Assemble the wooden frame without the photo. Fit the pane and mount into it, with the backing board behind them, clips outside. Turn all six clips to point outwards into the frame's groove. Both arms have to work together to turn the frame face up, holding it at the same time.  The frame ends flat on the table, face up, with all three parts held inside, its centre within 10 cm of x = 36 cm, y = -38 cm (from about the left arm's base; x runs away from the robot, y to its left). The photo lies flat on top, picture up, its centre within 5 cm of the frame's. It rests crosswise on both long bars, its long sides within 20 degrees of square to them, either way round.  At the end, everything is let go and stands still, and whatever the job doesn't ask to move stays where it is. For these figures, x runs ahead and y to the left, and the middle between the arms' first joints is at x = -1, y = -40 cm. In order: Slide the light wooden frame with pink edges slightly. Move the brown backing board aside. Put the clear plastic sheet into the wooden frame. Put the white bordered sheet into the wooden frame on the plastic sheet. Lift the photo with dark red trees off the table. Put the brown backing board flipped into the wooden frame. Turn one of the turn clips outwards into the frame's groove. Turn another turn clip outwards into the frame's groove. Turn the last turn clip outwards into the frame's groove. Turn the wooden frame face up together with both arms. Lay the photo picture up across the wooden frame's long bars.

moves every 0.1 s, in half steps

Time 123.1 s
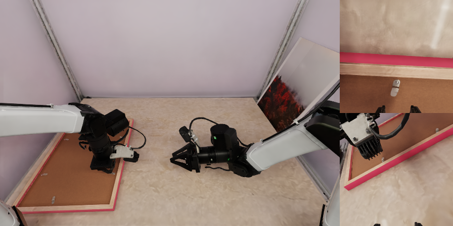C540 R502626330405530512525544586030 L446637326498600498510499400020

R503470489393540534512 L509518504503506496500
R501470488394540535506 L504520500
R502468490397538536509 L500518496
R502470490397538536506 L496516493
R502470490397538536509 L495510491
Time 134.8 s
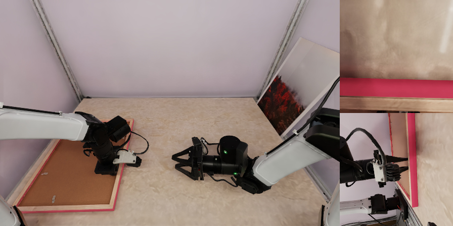C540 R503622324404520520519598496050 L447644328501600502503502400018

L495508482492506502500
L496508484492506502500
L496508484492506502500
L494492485492506502500
L493476483492506502500
L495460482492506502500
L497444486494506501500
L492434489497494499500
L489426492502482495500
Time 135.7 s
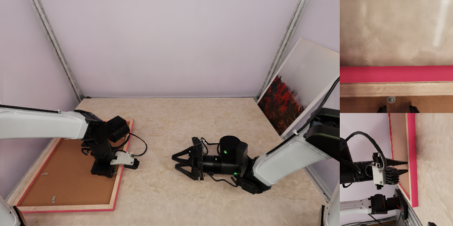C540 R503622324404520520519598496050 L445642325497600498503498400017

L448438471503438494500
L411452452503396494500
L378470431502362495500
L370478424500348496500
L372482425500342496500
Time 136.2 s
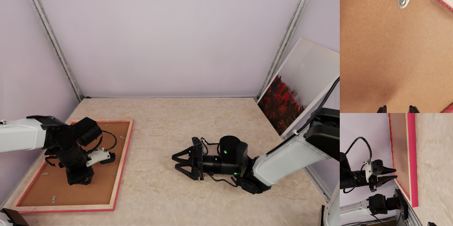C540 R503622324404520520519598496050 L426637315499600499561500421017

L373484427500340496500
L380490427498348496500
L390492429498358496500
L425500444495396496500
L453508459495430496500
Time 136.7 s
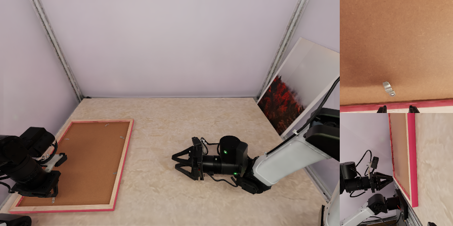C540 R503622324404520520519598496050 L404637304499600501600501496017

L485516476495466496500
L499520489498484496500
L504512500503492496500
L505502509505494497500
L505494513507496496500
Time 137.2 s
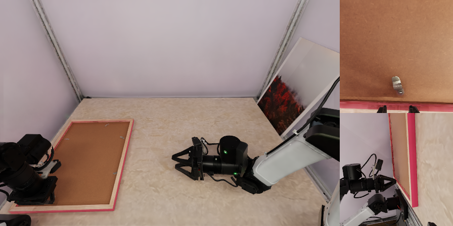C540 R503622324404520520519598496050 L402640301499600498600501506017

L505492513507496496500
L506492511505496497500
L505492509504496495500
L505492509
L504492507
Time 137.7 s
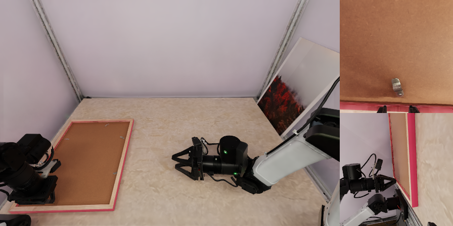C540 R503622324404520520519598496050 L402640301500600498600501507017

L502492508
L501492506
L499494507
L499494507
L500496504
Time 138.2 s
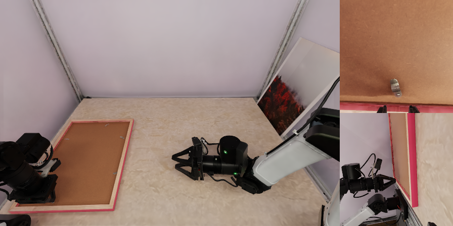C540 R503622324404520520519598496050 L402640302501600499600499508017

hold
hold
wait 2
L500502500500488500500
L500504500500476500500
L501506502500464500500
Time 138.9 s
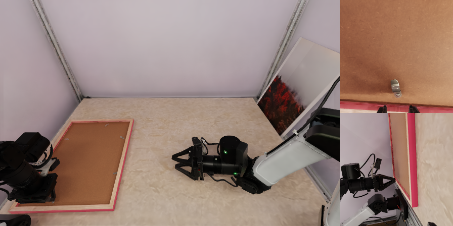C540 R503622324404520520519598496050 L402639302501600500599499513017

L500508504500458500500
L500512504500468500500
L499518503500478500500
L501524502502490499500
L501528497
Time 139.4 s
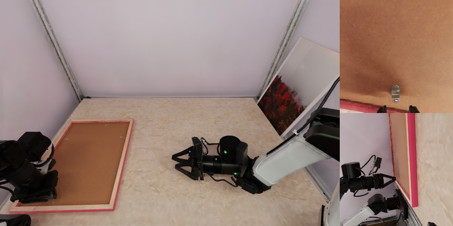C540 R503622324404520520519598496050 L402640304501600501596499528017

L500534491
L500536487
L501528488
L500522491
L500516491
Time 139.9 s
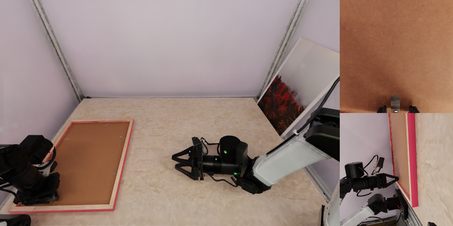C540 R503622324404520520519598496050 L403643304501600501596499529017

L499516489
L500516487
L499516485
L499512485496498500495
L500506491498498501495
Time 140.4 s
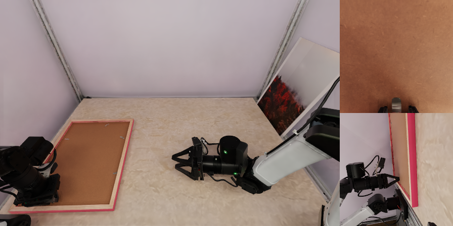C540 R503622324404520520519598496050 L402644303501600501596499529015

L500506491498498501494
L500506491498500501495
L500506491496500500495
L501506493496500500495
L501504493497502499495
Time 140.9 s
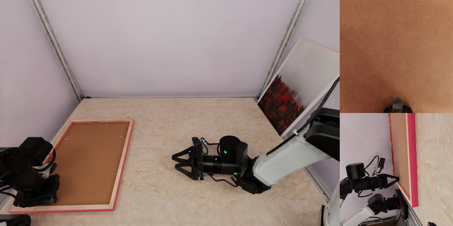C540 R503622324404520520519598496050 L402644303501600502595499530007

L502504495497500499495
L502504495498502501495
L501504493497456499507
L499504494497410499500
L499504494498368496500
L502504495498350496500
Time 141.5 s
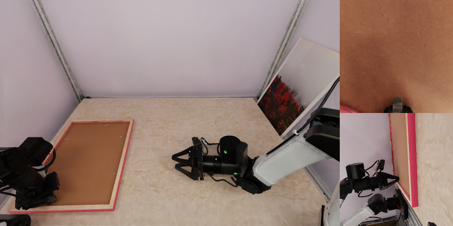C540 R503622324404520520519598496050 L402644303500600502579499562007

L502504495498384496500
L502504495499424498500
L503504496497460499500
L503504496497480499500
L503504496497488499500
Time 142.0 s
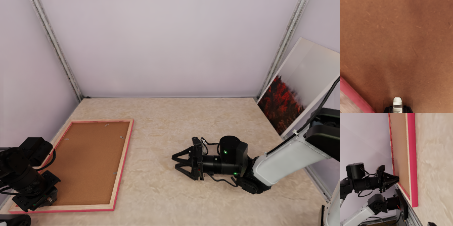C540 R503622324404520520519598496050 L402644303499600502548498588007

L501504497497494499500
L503504496
L503504496
L503504496
L501504497
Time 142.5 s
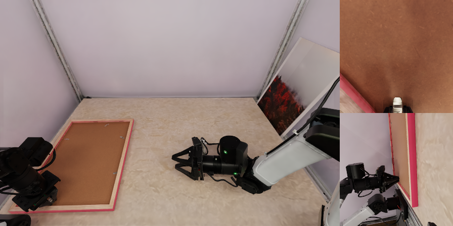C540 R503622324404520520519598496050 L402644303499600502547498589007

L501504497
L503504496
L503504496
L503504496497500499514
L501504497497500499510
L502504495497500499507
L500504487494500501500
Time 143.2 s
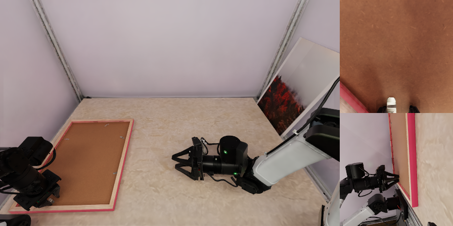C540 R503622324404520520519598496050 L402644304501600504546496589018

L500504487494502501500
L501504488
L500504487
L500488487
L498472488
L498458488
L500444491
L500438496498512501500
L500440500498524501500
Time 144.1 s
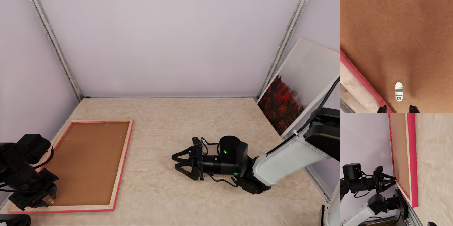C540 R503622324404520520519598496050 L402640302500600500547500588017

L499454503501568502500
L499466503499612503500
L500474504501646502500
L500476509503664501500
L502476512504672500500
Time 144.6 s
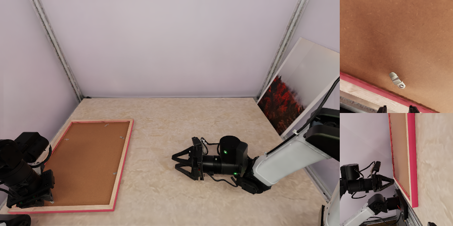C540 R503622324404520520519598496050 L402638300501600497590500544017

L501476515504676500500
L501476515507678501500
L501476515507680501500
L502476517507680501500
L502476517507682501500
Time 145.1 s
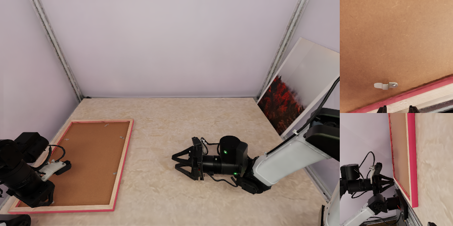C540 R503622324404520520519598496050 L403638300501600496587497451017

L501476515507682501500
L499476516507682501500
L499476516507682501500
L499476516507684501500
L499480516507664501500
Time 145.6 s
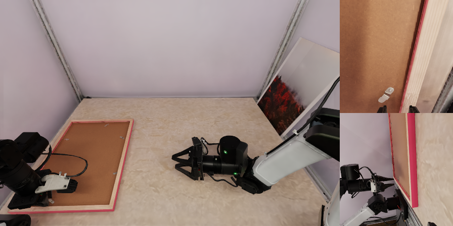C540 R503622324404520520519598496050 L403638299500600496507496400017

L498484517507646501500
L498490517507604501500
L498498517507568501500
L499504516507538501500
L498512513505522502500
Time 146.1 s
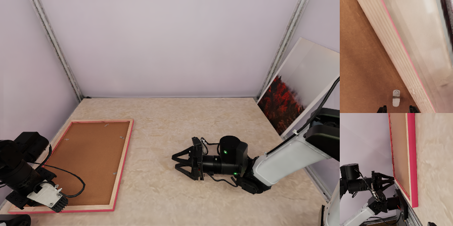C540 R503622324404520520519598496050 L402639301500600499458499409017

L497508508503514501500
L498502510503510501500
L498494510503508501500
L497492508503508501500
L498492505503506501500
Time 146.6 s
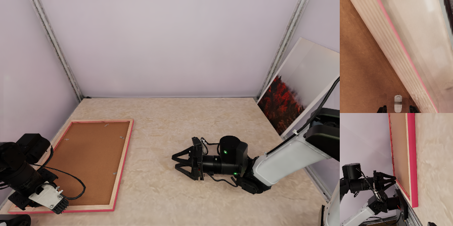C540 R503622324404520520519598496050 L402640301500600499456499410017

L498492505503506501500
L498492505
L498492505
L497494504
L497494504
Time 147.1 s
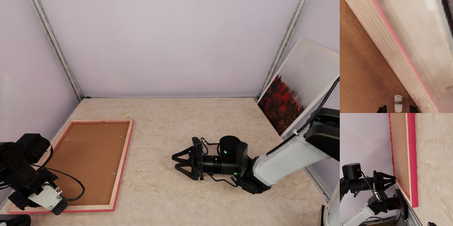C540 R503622324404520520519598496050 L402640301500600499453499412017

L499494503
L500494504
L500494504
L499496503
L500498500
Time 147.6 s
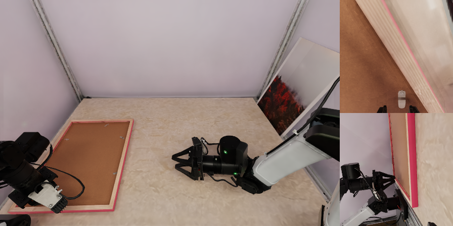C540 R503622324404520520519598496050 L402639302500600500453500412017

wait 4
L500502500
L500504500
L498506501500496500500
L497508499
L497514499
L497518499
L499526498
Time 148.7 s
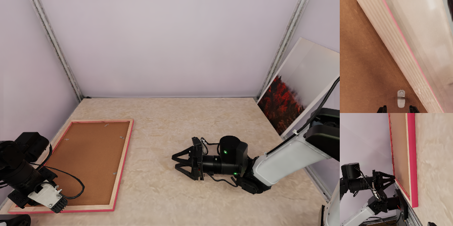C540 R503622324404520520519598496050 L402640302500600501454500411017

L500532496
L500536491
L500536491
L499528494
L500522496
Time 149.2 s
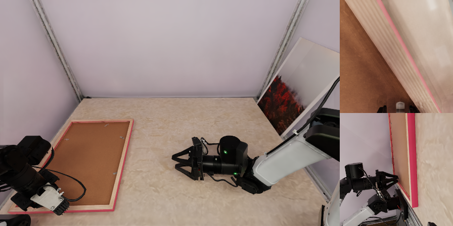C540 R503622324404520520519598496050 L402643302500600500454500411017

L500516496
L500516496
L500516491498498501495
L501516488498498501495
L501512488498498501494
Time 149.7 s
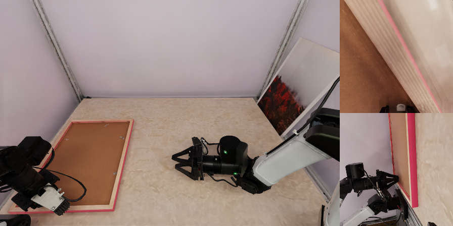C540 R503622324404520520519598496050 L402644302499600500454500411013

L502510490
L502506495500500500495
L502506495500500500495
L502506495500500500495
L502508495499500498495
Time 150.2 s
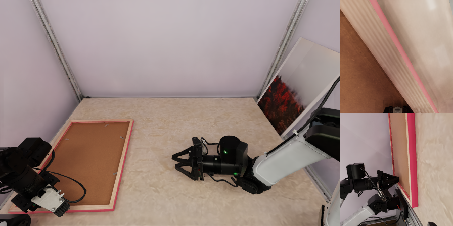C540 R503622324404520520519598496050 L402644301499600500455500411007

L501508493497500499495
L501508493497500499495
L500506496499452498507
L501504497499406498500
L501504497498364496500
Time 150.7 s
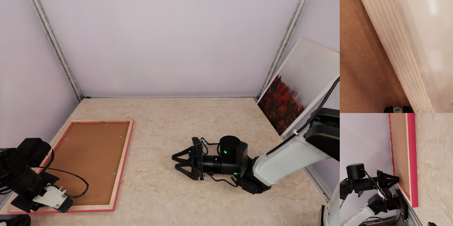C540 R503622324404520520519598496050 L402644301499600501474500403007

L501504497498342496500
L501504497498330496500
L502504499500326496500
L500504500501324497500
L500504500501322497500
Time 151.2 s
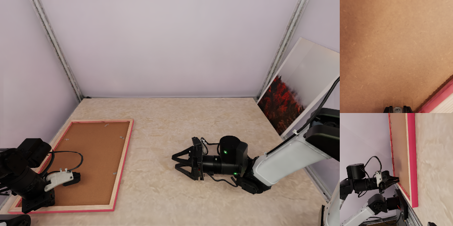C540 R503622324404520520519598496050 L402644301500600500564500423007

L498504501501322497500
L498504501501320497500
L498504501499366498500
L498504501500414500500
L498504501500454500500
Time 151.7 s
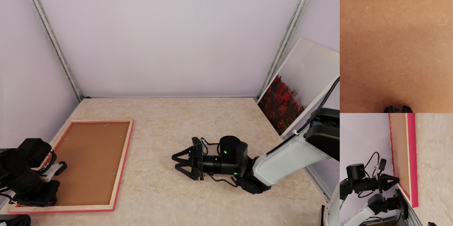C540 R503622324404520520519598496050 L403644301501600501600499493007

L498504501500476500500
L498504501501488502514
L498504501499492503510
L496504502499496503507
L493504499
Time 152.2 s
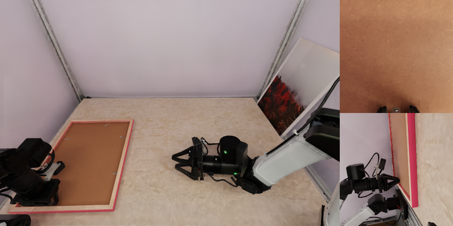C540 R503622324404520520519598496050 L403644302502600501600498500017

L494504501
L496504500
L496504500
L496492500
L494478501
L494464501
L495450503
L495454507
L496464509
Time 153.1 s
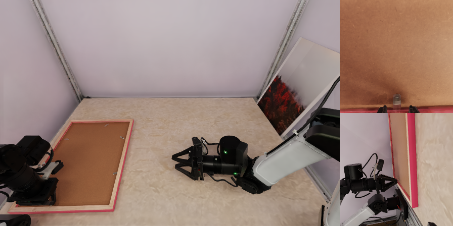C540 R503622324404520520519598496050 L403641300502600498600498500017

L497476508
L496480509
L496480514
L497480515505498502500
L497482515505500502500
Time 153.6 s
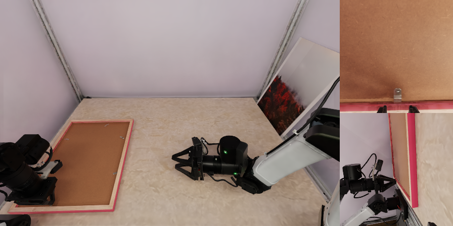C540 R503622324404520520519598496050 L402640301501600498600499500017

L498488510
L497494504
hold
hold
hold
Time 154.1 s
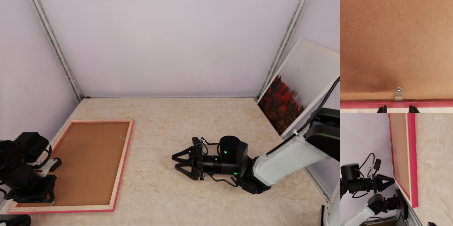C540 R503622324404520520519598496050 L402639301501600499600499500017

hold
L495486507502488499500
L489472513502476499500
L465474537502432499500
L446484556499394498500
L429498567496362497500
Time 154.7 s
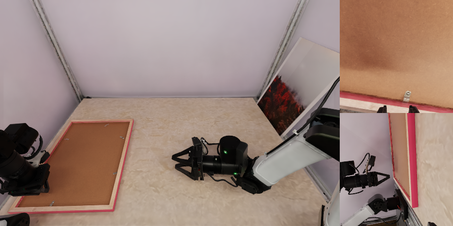C540 R503622324404520520519598496050 L396634307501600501595499533017

L426508578498350496500
L426504587504342500500
L424498592511338503500
L430500587509348504500
L436506577508358503500
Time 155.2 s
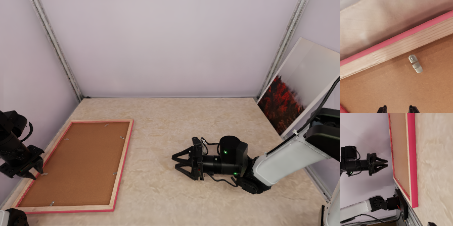C540 R503622324404520520519598496050 L382635322501600499532501595017

L456516553505396502500
L471522531504426500500
L486528516503458501500
L493530508503476501500
L498526505503486501500
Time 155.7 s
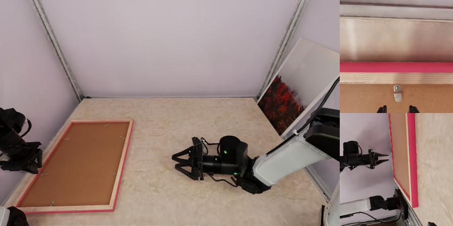C540 R503622324404520520519598496050 L377637328500600501496499600017

L500522500500492500500
L503520494
L503520489
L505518488
L505518488
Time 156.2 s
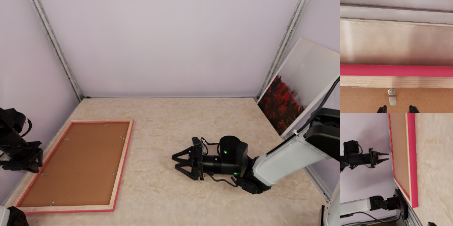C540 R503622324404520520519598496050 L377638328499600502494498600017

L505516488
L503512492
L501504497
hold
hold
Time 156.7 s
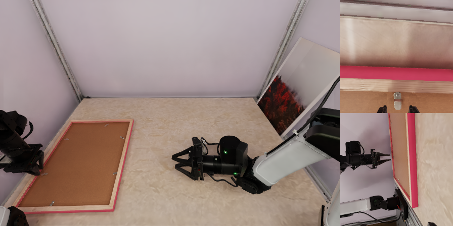C540 R503622324404520520519598496050 L377640327500600500493500600017

hold
L502502499500498500500
L504504500
L504510500
L504514500
L503520501
L501522502
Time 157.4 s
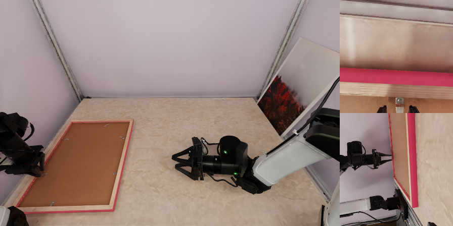C540 R503622324404520520519598496050 L377642327500600500491500600017

L500522504
L498522505
L498514505
L499508503
L499504503
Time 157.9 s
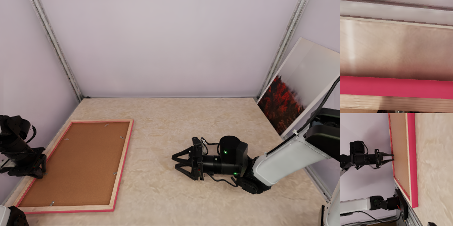C540 R503622324404520520519598496050 L377645327500600500491500600017

L499504503
L499504503
L501504502
L501504502503500501495
L500504500503500501495
L502504499500500500494
L501504497500500500495
L501504497500500500495
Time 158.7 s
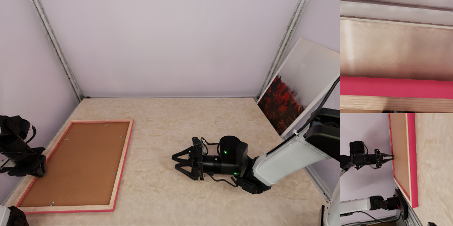C540 R503622324404520521519598496050 L377645327500600501491499600008

L501504497500500500495
L503504496499500498495
L503504496499500498495
L503504496500500500495
L503504496498546501507
L503504496498592501500
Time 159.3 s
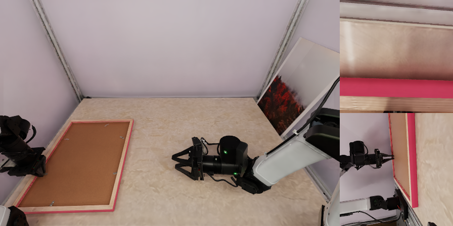C540 R503622324404520520519598496050 L377645327500600501497499600007

L503504496496634502500
L503504496497658504500
L503504496497670504500
L503504496497676504500
L502504499497680504500
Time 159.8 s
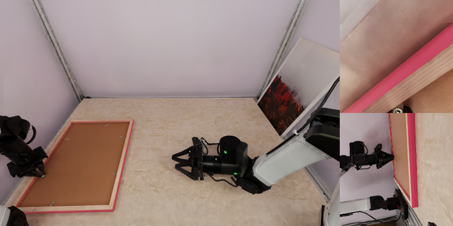C540 R503622324404520520519598496050 L378645327501600501574499567007

L502504499497680504500
L502504499497680504500
L504504498497682504500
L504504498499682503500
L504504498499682503500
